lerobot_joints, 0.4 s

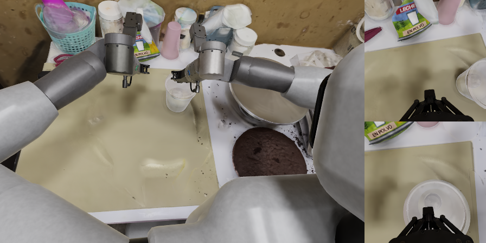R joints 73 10 -88 -78 134 13 -69, 531 54 127, 50 11 -86, 0 -99 -12, 0. L joints -61 53 69 -100 -115 38 47, 541 193 152, 58 -18 -80, -15 -98 11, 0. Camera 19 206 725, 50 -20 -84, -10 -98 18
{"right_j1.pos": 73.4, "right_j2.pos": 10.1, "right_j3.pos": -88.0, "right_j4.pos": -77.9, "right_j5.pos": 133.6, "right_j6.pos": 13.4, "right_j7.pos": -69.3, "right_grip.pos": 0, "left_j1.pos": -61.2, "left_j2.pos": 53.0, "left_j3.pos": 68.7, "left_j4.pos": -99.8, "left_j5.pos": -114.9, "left_j6.pos": 38.3, "left_j7.pos": 46.9, "left_grip.pos": 0}

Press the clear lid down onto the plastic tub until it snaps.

{"right_j1.pos": 75.5, "right_j2.pos": 10.7, "right_j3.pos": -86.6, "right_j4.pos": -79.2, "right_j5.pos": 135.7, "right_j6.pos": 14.2, "right_j7.pos": -72.2, "right_grip.pos": 0, "left_j1.pos": -61.2, "left_j2.pos": 53.0, "left_j3.pos": 68.7, "left_j4.pos": -99.8, "left_j5.pos": -114.9, "left_j6.pos": 38.3, "left_j7.pos": 46.9, "left_grip.pos": 0}
